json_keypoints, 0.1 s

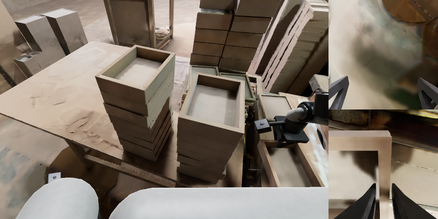R 384 -356 23, -4 -6 -100, 99 -12 -3, 20. L 219 470 -151, 15 50 -85, 37 -83 -43, 89. Base. Camera 63 61 531, 70 0 -72, 0 -100 0
{"right": {"points": [388.0, -348.5, 143.1, 364.1, -353.8, 23.9, 403.4, -358.4, 22.9]}, "left": {"points": [201.9, 409.9, -48.7, 239.5, 425.2, -174.1, 199.3, 515.4, -127.6]}, "base": [0.0, 0.0, 0.000]}

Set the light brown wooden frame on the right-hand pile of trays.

{"right": {"points": [388.0, -348.1, 143.0, 374.1, -354.6, 23.6, 394.0, -356.9, 23.1]}, "left": {"points": [201.7, 410.0, -48.8, 239.4, 425.1, -174.2, 199.3, 515.5, -127.7]}, "base": [-0.3, 0.1, 0.000]}
